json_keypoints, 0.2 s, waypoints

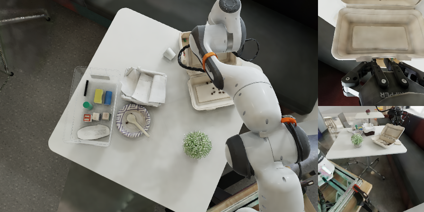R 761 -241 111, 9 -3 -100, 32 95 0, 30. Camera 419 194 1244, 16 -9 -98, -48 -88 0
{"arm": {"points": [749.7, -236.4, 230.0, 752.9, -264.3, 110.7, 768.8, -216.8, 110.5]}}

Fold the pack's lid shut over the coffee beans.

{"arm": {"points": [713.5, -223.6, 259.9, 718.0, -251.3, 140.6, 733.3, -203.5, 140.6]}}
